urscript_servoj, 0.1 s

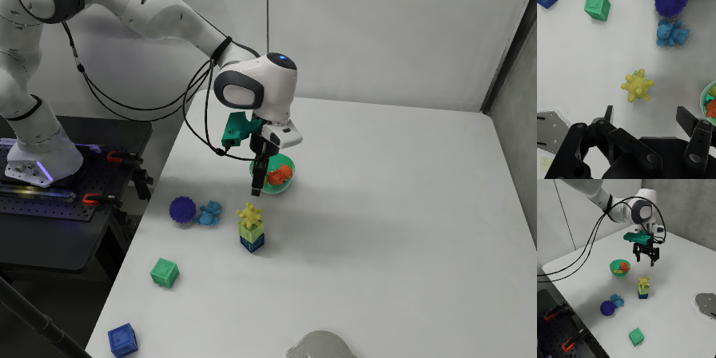R joints 5 35 -11 -96 -8 122 0, 635 -94 247, -15 -21 -97, -2 98 -21, 87. Camera 747 -775 1041, -8 66 -75, 99 11 0
servoj([0.0937, 0.6061, -0.1966, -1.6827, -0.1317, 2.1306, 0.0037])
rq_move(1)

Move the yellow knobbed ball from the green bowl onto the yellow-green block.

servoj([0.0952, 0.5991, -0.1985, -1.6702, -0.1361, 2.0886, -0.0050])
rq_move(0)
